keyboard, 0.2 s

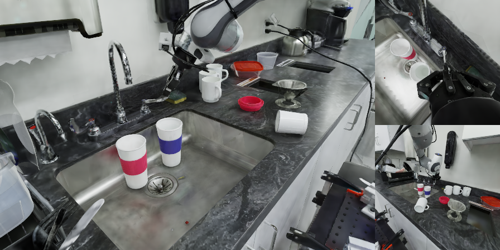R -84 316 818, -50 87 3, -5 -7 100, 8. Camera 410, -1 49 87, 100 2 0

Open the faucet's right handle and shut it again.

> a1 s10 k2 e7 x8
